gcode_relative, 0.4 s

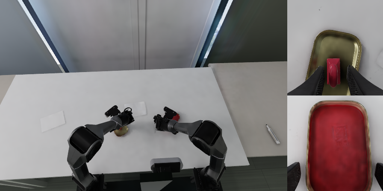R 301 -137 25, 38 -31 -87, -61 -79 2, 100. L 311 167 57, 30 30 -90, 68 -73 -2, 31. Camera -101 38 949, 56 -3 -83, -5 -100 0

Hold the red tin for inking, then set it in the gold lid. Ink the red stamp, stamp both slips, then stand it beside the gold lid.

T1 G91 G1 X0.0 Y0.6 Z0.5
T2 G91 G1 X-0.4 Y-0.1 Z0.7 A0.0 B0.0 C0.0 S30.5
